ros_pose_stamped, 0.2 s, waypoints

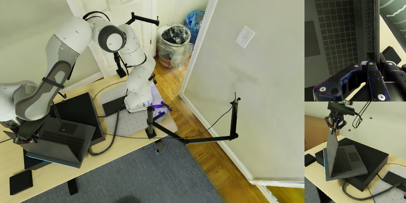R 632 148 236, 18 23 -96, 64 71 29, 8. Camera 169 540 1018, -18 -40 -90, -91 41 0
pose: {position: {x: 0.6317, y: 0.1481, z: 0.2363}, orientation: {x: 0.353, y: 0.924, z: 0.142, w: 0.043}}
gripper: {position: 0.0076}

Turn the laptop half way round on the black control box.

pose: {position: {x: 0.6644, y: 0.1170, z: 0.2650}, orientation: {x: 0.473, y: 0.860, z: 0.169, w: 0.090}}
gripper: {position: 0.0000}
